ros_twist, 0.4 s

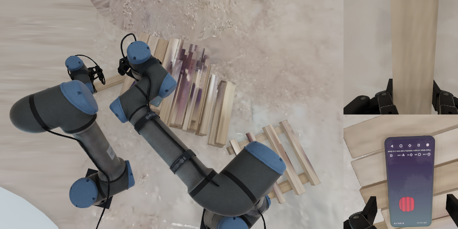R 495 189 338, 0 0 -100, 97 -26 0, 88. L 530 547 27, 0 0 -100, -80 -60 0, 46. Camera 167 33 1233, 26 1 -97, 24 -97 5

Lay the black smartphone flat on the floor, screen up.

right_twist: {linear: {x: 0.006, y: -0.003, z: -0.104}, angular: {x: 0.00, y: 0.00, z: 0.00}}
right_gripper: {position: 0.088}
left_twist: {linear: {x: 0.000, y: 0.000, z: 0.019}, angular: {x: 0.00, y: 0.00, z: 0.02}}
left_gripper: {position: 0.088}
